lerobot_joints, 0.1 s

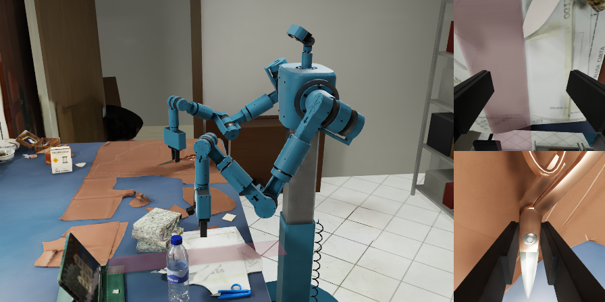R joints 151 -96 59 59 27 -115 0, 562 -295 64, -1 1 -100, -54 84 1, 20. L joints -118 -86 107 -109 -12 134 -23, 466 437 81, 2 4 -100, 2 -100 -4, 72. Camera 525 1776 858, -10 -93 -34, -99 11 0
{"right_j1.pos": 151.3, "right_j2.pos": -95.5, "right_j3.pos": 59.3, "right_j4.pos": 58.9, "right_j5.pos": 27.1, "right_j6.pos": -114.7, "right_j7.pos": -0.2, "right_grip.pos": 28, "left_j1.pos": -118.3, "left_j2.pos": -86.3, "left_j3.pos": 106.6, "left_j4.pos": -108.9, "left_j5.pos": -12.2, "left_j6.pos": 134.3, "left_j7.pos": -23.1, "left_grip.pos": 100}

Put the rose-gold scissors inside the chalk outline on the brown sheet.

{"right_j1.pos": 153.1, "right_j2.pos": -91.4, "right_j3.pos": 61.9, "right_j4.pos": 55.1, "right_j5.pos": 26.9, "right_j6.pos": -112.9, "right_j7.pos": 1.3, "right_grip.pos": 10, "left_j1.pos": -118.3, "left_j2.pos": -86.3, "left_j3.pos": 106.6, "left_j4.pos": -108.9, "left_j5.pos": -12.2, "left_j6.pos": 134.3, "left_j7.pos": -23.1, "left_grip.pos": 100}
